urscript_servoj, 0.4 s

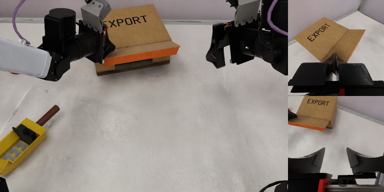R joints 8 77 51 -4 -18 -10, 385 -202 180, 78 43 -46, 48 -88 0, 79. L joints -23 101 53 32 17 4, 448 85 140, 76 -60 -26, -62 -78 1, 0. Camera -246 -5 699, 67 0 -74, 1 -100 1
servoj([0.1348, 1.3377, 0.8945, -0.0706, -0.3156, -0.1737]) # right
rq_move(10) # right
servoj([-0.3960, 1.7615, 0.9283, 0.5503, 0.3020, 0.0771]) # left
rq_move(255) # left

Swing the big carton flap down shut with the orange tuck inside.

rq_move(7) # right
servoj([-0.4906, 1.7356, 0.8477, 0.5982, 0.0277, -0.0144]) # left
